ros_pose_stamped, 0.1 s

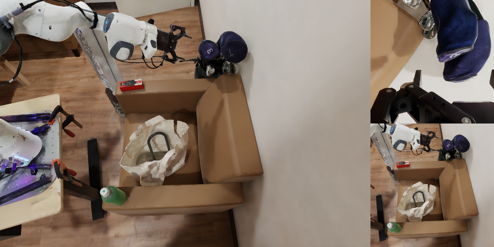R 854 121 385, 84 -3 -54, 48 51 72, 88. Camera 646 -557 1054, 13 44 -89, 96 -28 0
pose: {position: {x: 0.8541, y: 0.1207, z: 0.3848}, orientation: {x: 0.441, y: 0.758, z: 0.225, w: 0.425}}
gripper: {position: 0.0877}

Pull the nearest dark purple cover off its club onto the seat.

pose: {position: {x: 0.8794, y: 0.1348, z: 0.3833}, orientation: {x: 0.433, y: 0.750, z: 0.229, w: 0.444}}
gripper: {position: 0.0879}
